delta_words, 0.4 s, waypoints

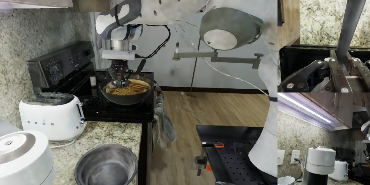R -95 315 775, -5 99 -9, -100 -5 4, 19. Camera 491, 0 41 91, 100 0 0

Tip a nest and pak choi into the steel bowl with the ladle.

R left 17 down 32 away 69 cw 5 tipright 2 close 19
